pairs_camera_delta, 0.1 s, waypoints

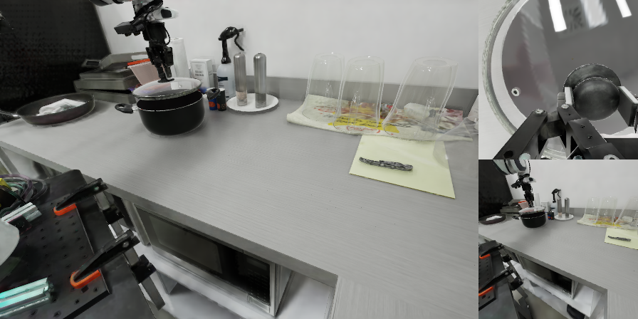R -261 -295 830, 9 85 52, -72 -31 62, 46. Camera 376, -7 -84 -54

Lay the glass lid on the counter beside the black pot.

position x=-3 y=-12 z=-9 rotation rx=+1.6 ry=-0.8 rz=+0.6 grip=-41
